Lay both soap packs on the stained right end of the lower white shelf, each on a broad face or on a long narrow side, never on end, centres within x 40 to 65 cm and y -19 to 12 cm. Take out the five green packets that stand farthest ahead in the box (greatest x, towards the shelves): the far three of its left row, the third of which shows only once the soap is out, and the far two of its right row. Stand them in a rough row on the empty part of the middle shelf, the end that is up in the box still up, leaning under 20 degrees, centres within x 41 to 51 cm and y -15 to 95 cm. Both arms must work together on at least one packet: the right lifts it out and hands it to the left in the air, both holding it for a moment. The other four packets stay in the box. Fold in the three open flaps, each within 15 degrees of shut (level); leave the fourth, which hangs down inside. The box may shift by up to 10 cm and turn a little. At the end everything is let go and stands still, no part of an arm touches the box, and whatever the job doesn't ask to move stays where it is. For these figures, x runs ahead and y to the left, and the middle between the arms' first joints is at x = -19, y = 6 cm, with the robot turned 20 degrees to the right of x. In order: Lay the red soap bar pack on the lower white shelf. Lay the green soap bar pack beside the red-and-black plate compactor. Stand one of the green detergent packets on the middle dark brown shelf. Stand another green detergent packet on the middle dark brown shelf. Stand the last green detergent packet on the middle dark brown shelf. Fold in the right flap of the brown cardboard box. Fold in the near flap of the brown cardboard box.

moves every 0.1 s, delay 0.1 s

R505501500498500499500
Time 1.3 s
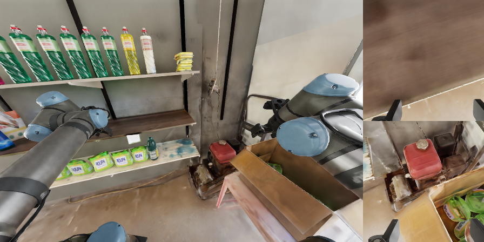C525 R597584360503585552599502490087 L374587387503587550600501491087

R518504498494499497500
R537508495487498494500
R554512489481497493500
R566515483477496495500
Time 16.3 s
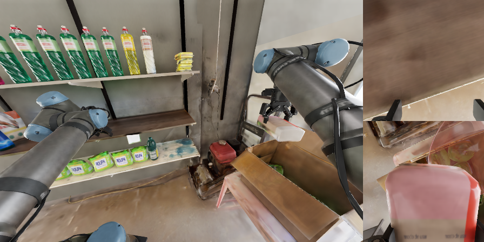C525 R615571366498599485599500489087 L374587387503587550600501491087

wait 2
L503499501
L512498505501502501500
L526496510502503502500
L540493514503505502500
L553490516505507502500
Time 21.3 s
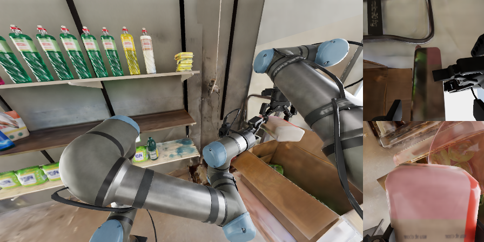C525 R615571366498599485599500489087 L592569354585500553500400499087

L502501498
hold
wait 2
L514501506
L544503519
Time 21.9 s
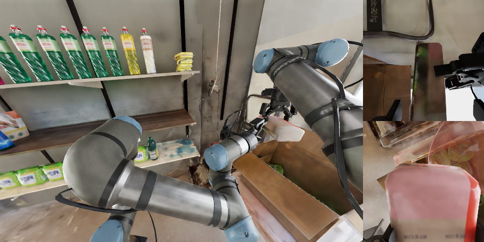C525 R615571366498599485599500489087 L593569354585500552500400500087

L569507534
L564510534
L534508520
L509503505
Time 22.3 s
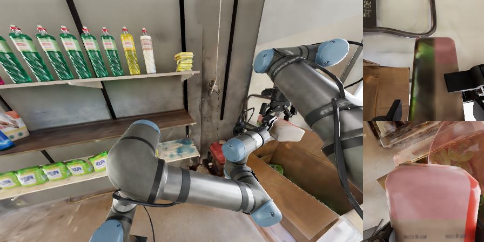C525 R615571366498599485599500489087 L614572364585500552499400500087

hold
hold
hold
L500500500500500500460
L501500501500500500460
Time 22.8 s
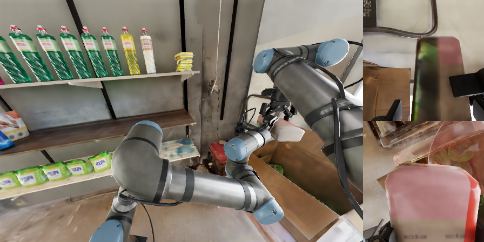C525 R615571366498599485599500489087 L614572364585500552500400500087

L501500501500500500460
L500500500500500500460
L497502500500500500460
L499501500500500500460
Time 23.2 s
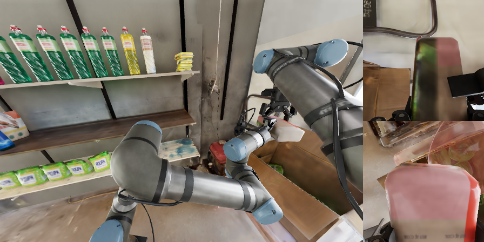C525 R615572366498599485599500489087 L614572364585500552500400500056

R500497500 L500500500500500500460
R500497500
R501497500
L501502501
